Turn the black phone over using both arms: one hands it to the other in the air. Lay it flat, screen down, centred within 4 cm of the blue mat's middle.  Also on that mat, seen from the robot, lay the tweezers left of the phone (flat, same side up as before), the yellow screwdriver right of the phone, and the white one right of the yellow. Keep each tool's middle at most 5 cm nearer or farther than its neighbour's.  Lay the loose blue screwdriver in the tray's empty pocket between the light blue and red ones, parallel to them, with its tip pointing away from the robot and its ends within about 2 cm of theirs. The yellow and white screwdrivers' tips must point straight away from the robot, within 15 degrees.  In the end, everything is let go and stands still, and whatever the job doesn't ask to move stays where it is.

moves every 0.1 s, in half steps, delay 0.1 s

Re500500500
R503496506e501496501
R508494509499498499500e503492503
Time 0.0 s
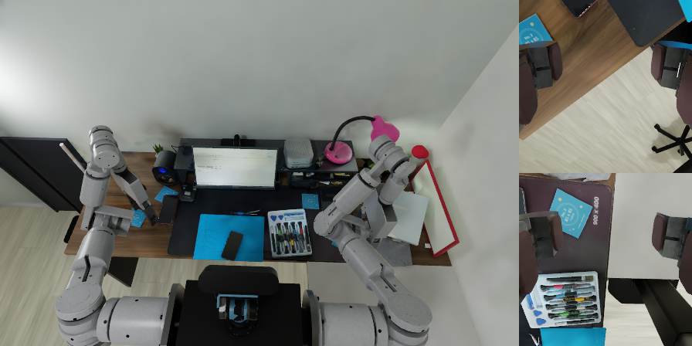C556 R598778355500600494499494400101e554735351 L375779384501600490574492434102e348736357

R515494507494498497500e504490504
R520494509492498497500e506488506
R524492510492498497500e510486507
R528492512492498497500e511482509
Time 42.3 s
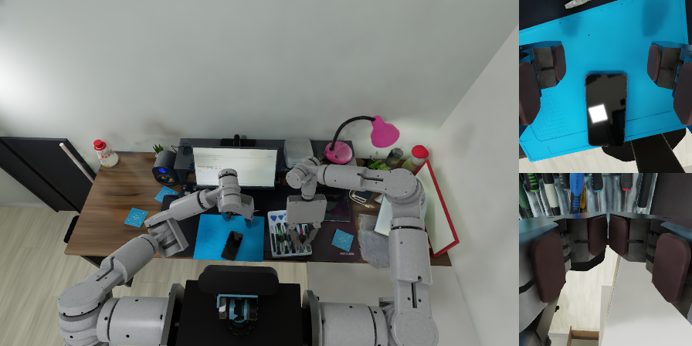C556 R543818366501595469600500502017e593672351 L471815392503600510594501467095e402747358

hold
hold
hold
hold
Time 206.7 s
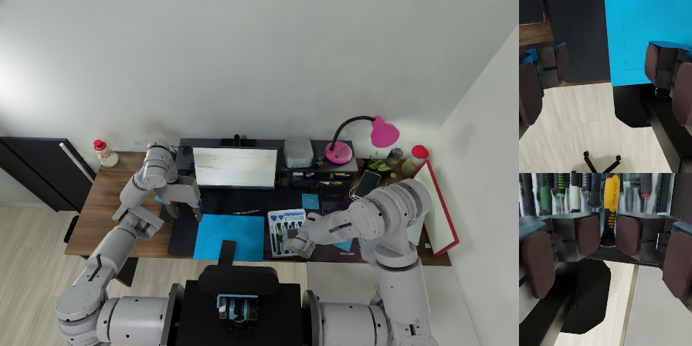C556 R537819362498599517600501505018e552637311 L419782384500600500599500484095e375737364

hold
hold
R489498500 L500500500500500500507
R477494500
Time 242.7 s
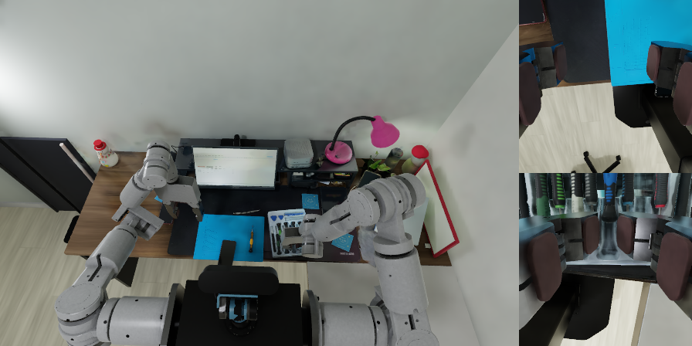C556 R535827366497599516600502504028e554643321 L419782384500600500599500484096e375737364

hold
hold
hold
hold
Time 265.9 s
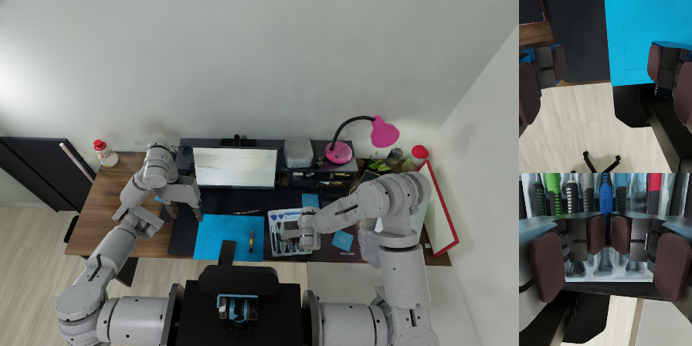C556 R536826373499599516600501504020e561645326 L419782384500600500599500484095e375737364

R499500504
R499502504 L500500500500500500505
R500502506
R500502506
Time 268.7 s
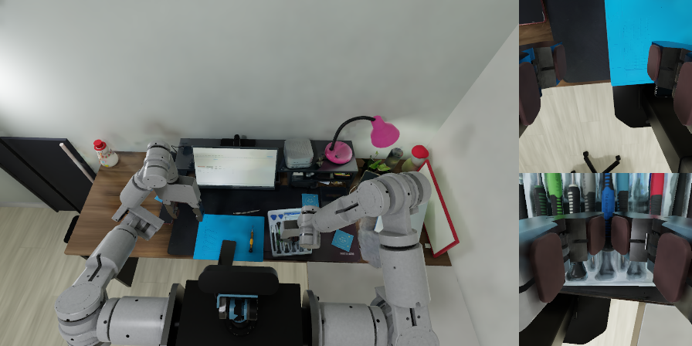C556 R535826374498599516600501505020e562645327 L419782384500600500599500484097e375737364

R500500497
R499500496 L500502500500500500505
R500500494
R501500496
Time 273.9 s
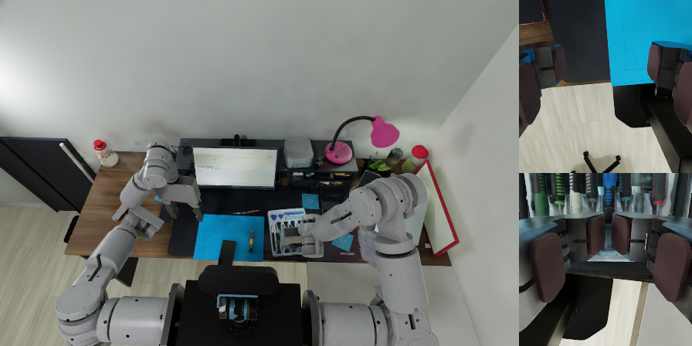C556 R535827366498599516600501504020e555643321 L419782384500600500599500484095e375737364

hold
L500500500500500500505
hold
hold
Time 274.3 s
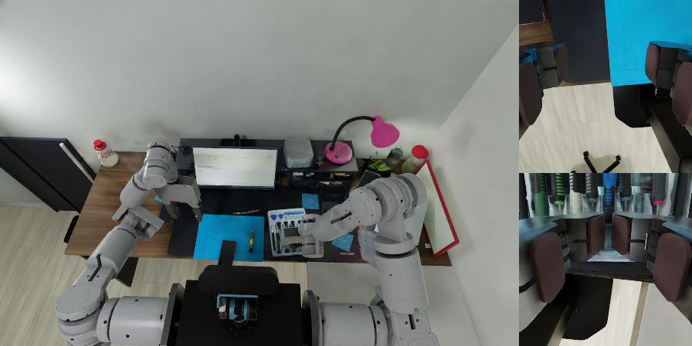C556 R535827366498599516600501504020e555643321 L419782384500600500599500484094e375737364

hold
hold
hold
hold
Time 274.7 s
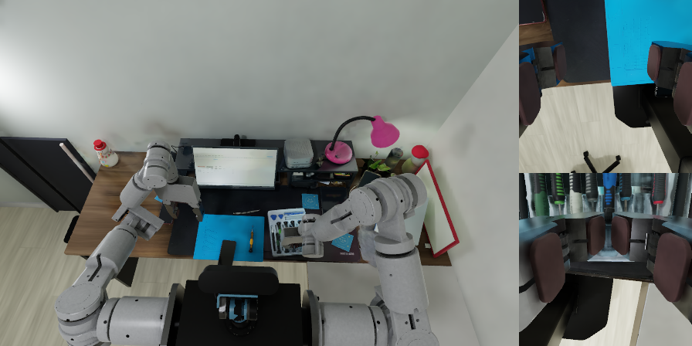C556 R535827366498599516600501504020e555643321 L419782384500600500599500484097e375737364

hold
L500500500500500500505
hold
hold
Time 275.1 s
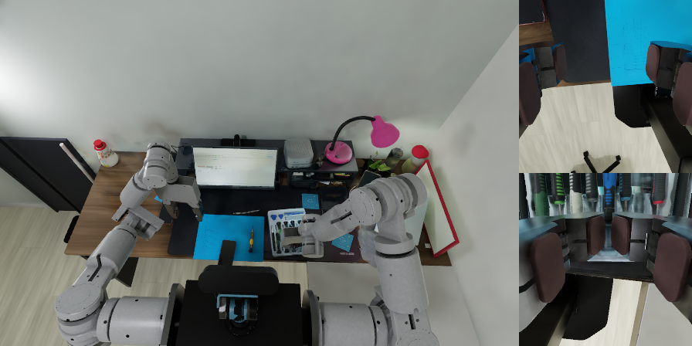C556 R535827366498599516600501504020e555643321 L419782384500600500599500484094e375737364

L500500500500500500506
hold
hold
L500500500500500500507
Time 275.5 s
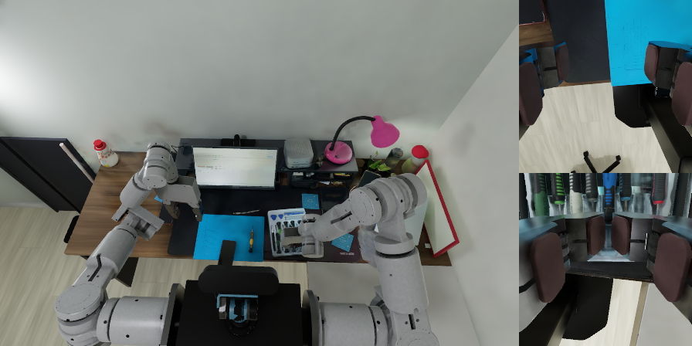C556 R535827366498599516600501504020e555643321 L419782384500600500599500484094e375737364

hold
hold
L500500500500500500506
hold
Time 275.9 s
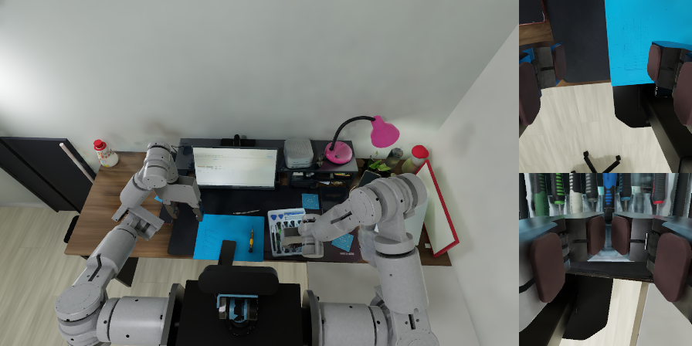C556 R535827366498599516600501504020e555643321 L419782384500600500599500484096e375737364

hold
hold
hold
hold
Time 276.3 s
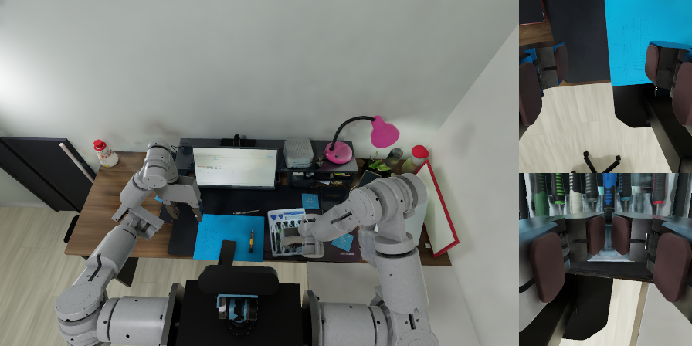C556 R535827366498599516600501504020e555643321 L419782384500600500599500484093e375737364

hold
hold
hold
hold
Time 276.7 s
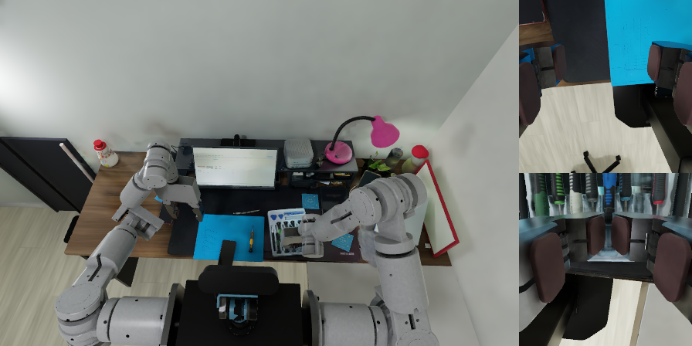C556 R535827366498599516600501504020e555643321 L419782384500600500599500484097e375737364

hold
L500500500500500500505
hold
hold
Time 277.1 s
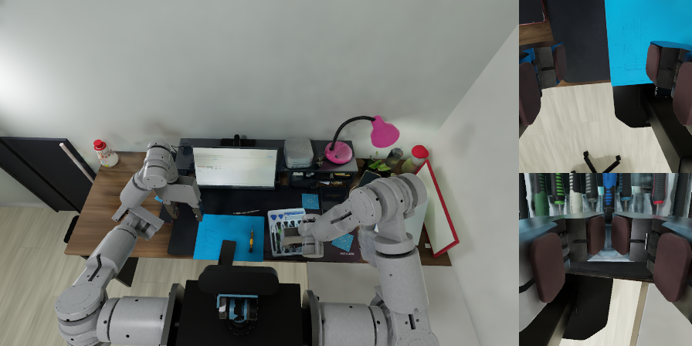C556 R535827366498599516600501504020e555643321 L419782384500600500599500484094e375737364

L500500500500500500506
hold
hold
L500500500500500500507
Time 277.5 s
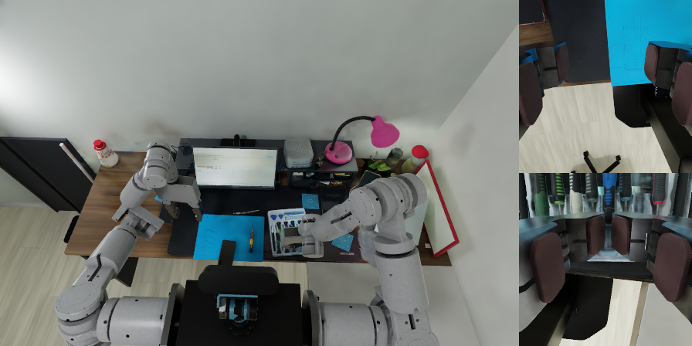C556 R535827366498599516600501504020e555643321 L419782384500600500599500484094e375737364

hold
hold
L500500500500500500506
hold
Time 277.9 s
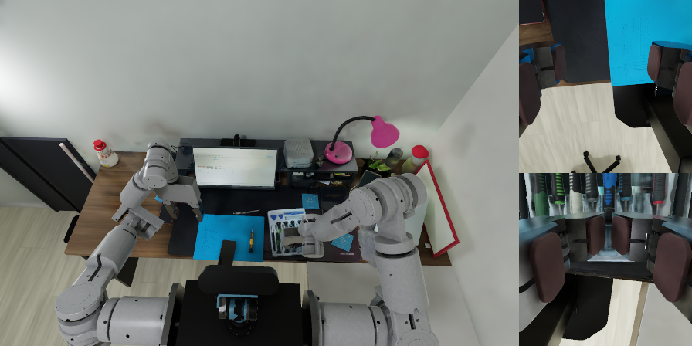C556 R535827366498599516600501504020e555643321 L419782384500600500599500484096e375737364

hold
hold
hold
hold
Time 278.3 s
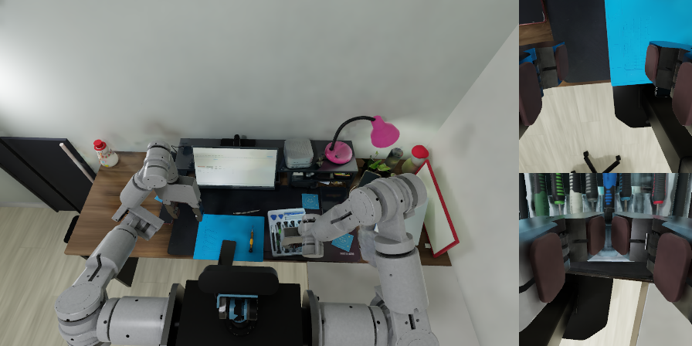C556 R535827366498599516600501504020e555643321 L419782384500600500599500484094e375737364

R500498500500500500508
R500496500500500500508
hold
R500496500
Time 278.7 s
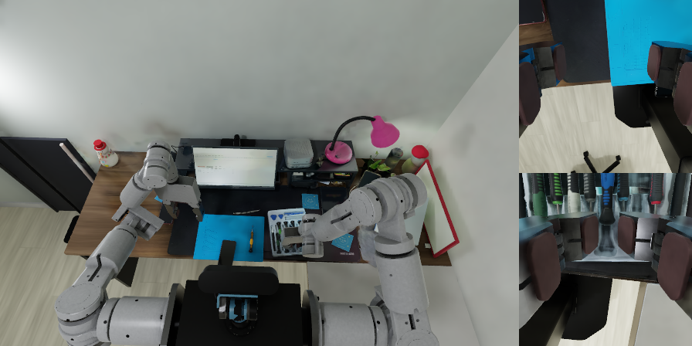C556 R536826366499599516600501504029e555643321 L419782384500600500599500484097e375737364

hold
L500500500500500500505
R500500503
R500502503
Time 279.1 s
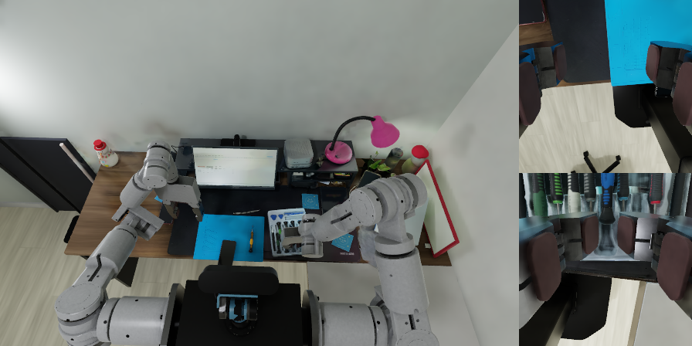C556 R536826366499599516600500505029e555643321 L419782384500600500599500484094e375737364

R500502503 L500500500500500500506
R500500506
R500500506
R500500506 L500500500500500500507
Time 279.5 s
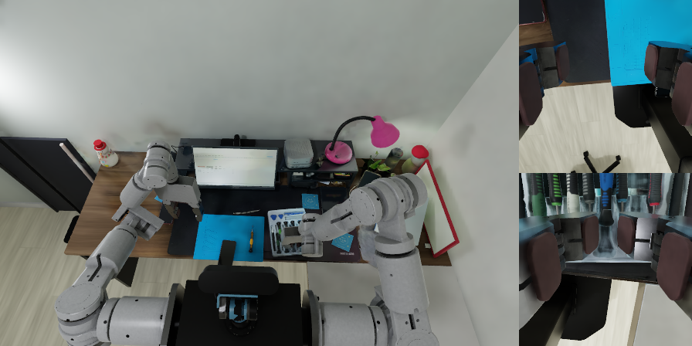C556 R536826367499599516600500505029e556643321 L419782384500600500599500484094e375737364

R500500506
R501500504
R501500504 L500500500500500500506
R500502506
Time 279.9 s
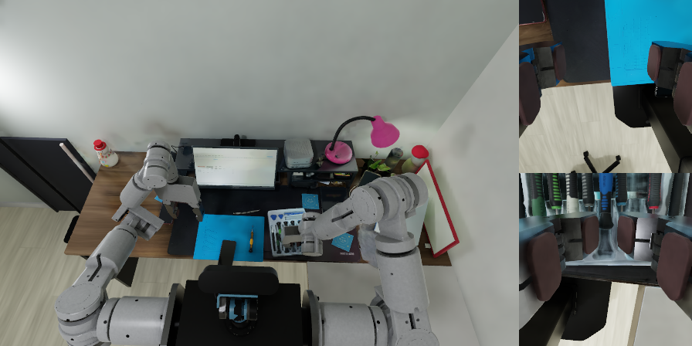C556 R536826368499599516600500504029e557643322 L419782384500600500599500484095e375737364

R500502503
hold
R500502500
hold
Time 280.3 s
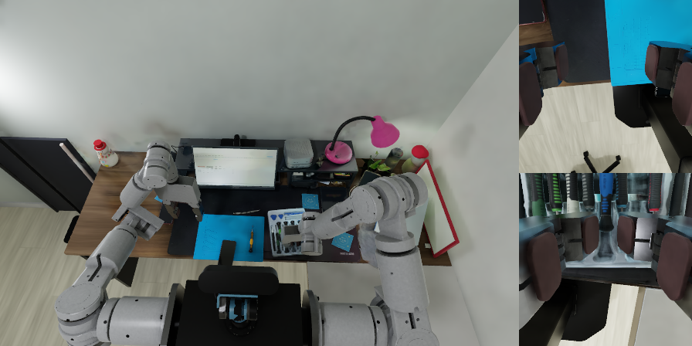C556 R536826368499599516600501504029e557643322 L419782384500600500599500484094e375737364

R500502503
R500504500
hold
R500502500
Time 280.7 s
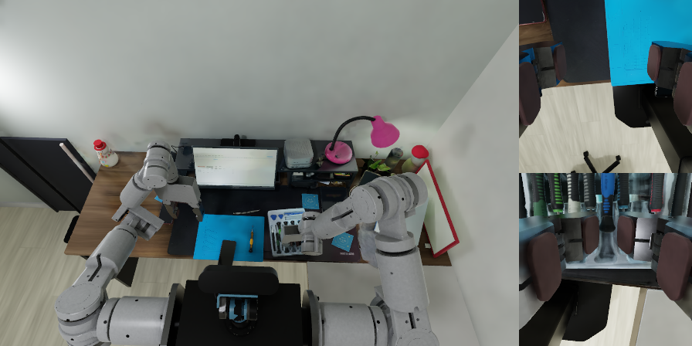C556 R535827368498599516600501504028e557644323 L419782384500600500599500484097e375737364

R500502500
R500504500 L500500500500500500505
R500504500
hold
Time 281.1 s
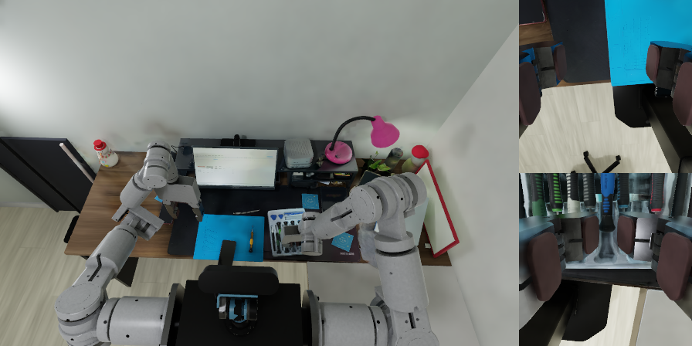C556 R535827368498599516600501504028e556644323 L419782384500600500599500484094e375737364

R500504500 L499500501500500500506
hold
hold
R500502500 L500500500500500500507
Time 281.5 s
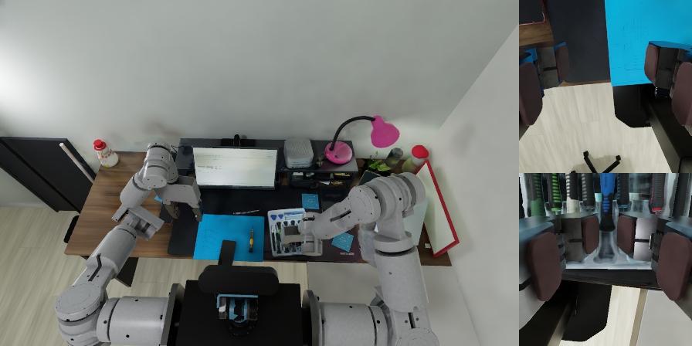C556 R535828368498599516600501504027e556644323 L419782384500600500599500484094e375737364

R500504500
hold
R500504500 L500500500500500500505
hold
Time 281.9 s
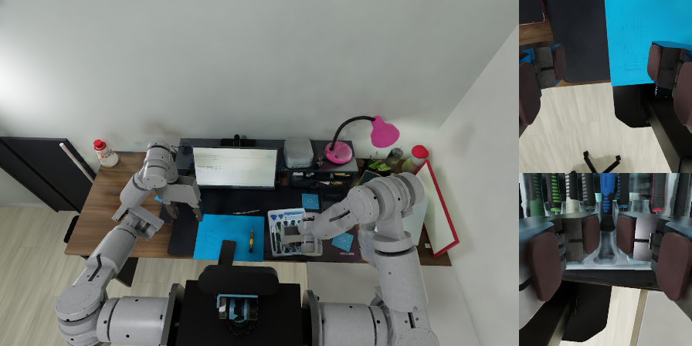C556 R535828368498599516600501504027e555644323 L419782384500600500599500484095e375737364

hold
R500502500 L500500500500500500505
R500504500
R500500500
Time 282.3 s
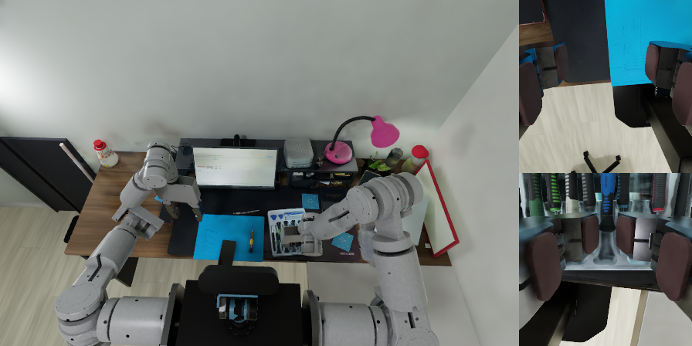C556 R535829368498599516600501504028e555645323 L419782384500600500599500484094e375737364

R500500500
hold
hold
hold
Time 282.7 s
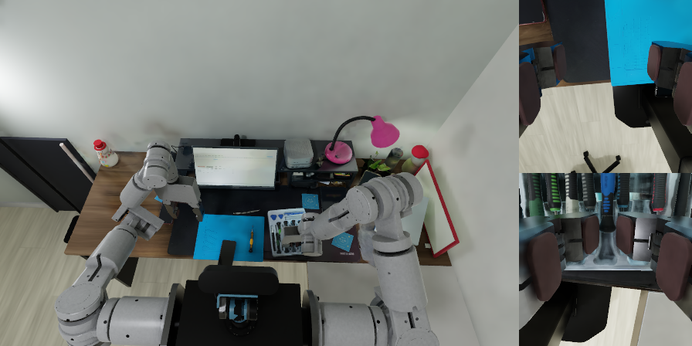C556 R535829368498599516600501505028e555645323 L419782384500600500599500484097e375737364

hold
L500500500500500500505
hold
hold
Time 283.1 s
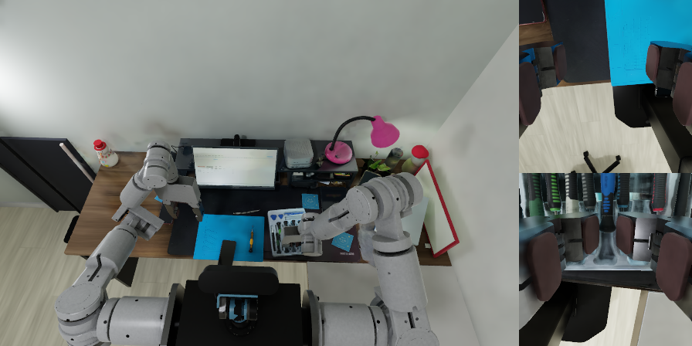C556 R535829368498599516600501505028e555645323 L419782384500600500599500484093e375737364

L500500500500500500506
hold
hold
L500500500500500500507
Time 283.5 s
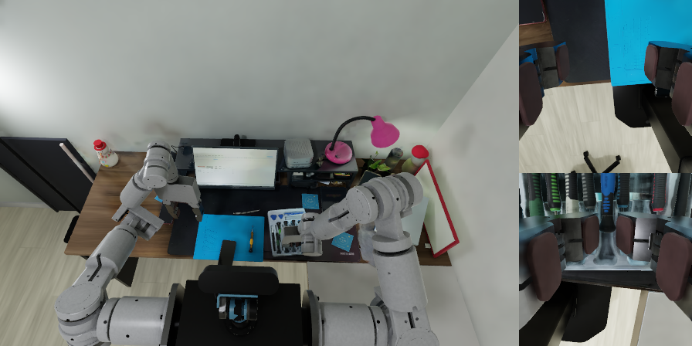C556 R535829368498599516600501505028e555645323 L419782384500600500599500484094e375737364

hold
hold
L500500500500500500505
hold
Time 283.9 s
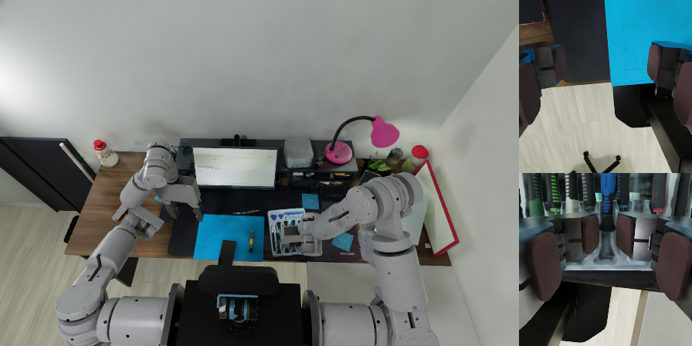C556 R535829368498599516600501504028e555645323 L419782384500600500599500484095e375737364

hold
L500500500500500500505
hold
hold
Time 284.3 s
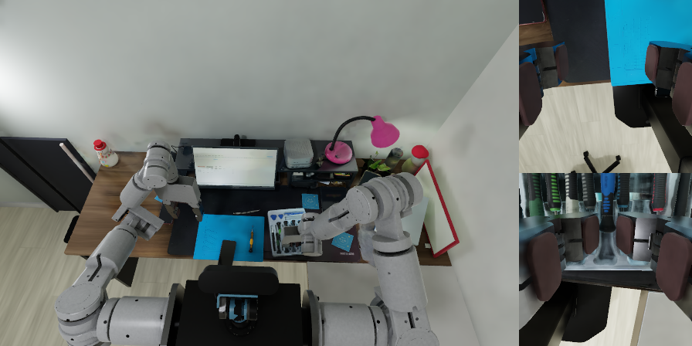C556 R535829368498599516600501504028e555645323 L419782384500600500599500484094e375737364

hold
hold
hold
hold
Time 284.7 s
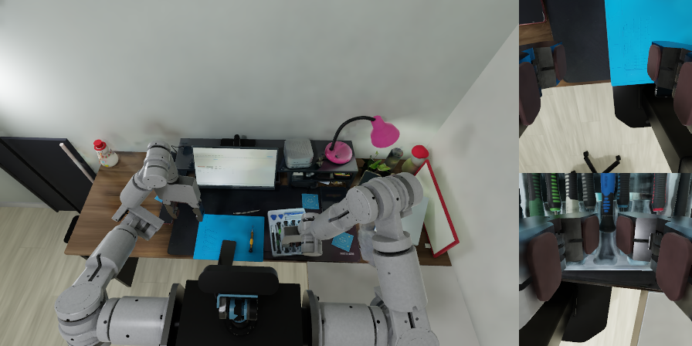C556 R535829368498599516600501504028e555645323 L419782384500600500599500484097e375737364

hold
L500500500500500500505
hold
hold
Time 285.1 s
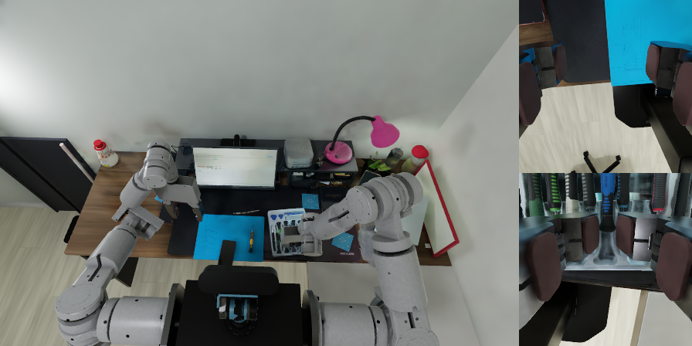C556 R535829368498599516600501504028e555645323 L419782384500600500599500484093e375737364

L500500500500500500506
hold
hold
L500500500500500500507
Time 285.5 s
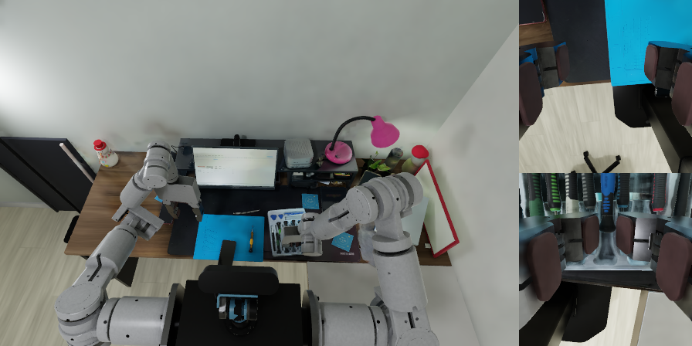C556 R535829368498599516600501504028e555645323 L419782384500600500599500484094e375737364

hold
hold
L500500500500500500506
hold
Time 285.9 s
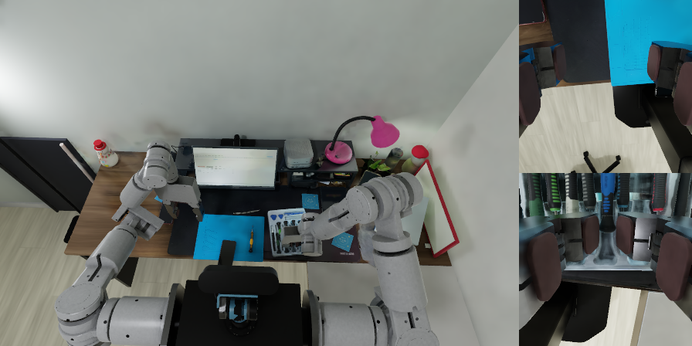C556 R535829368498599516600501504028e555645323 L419782384500600500599500484095e375737364

hold
hold
hold
hold
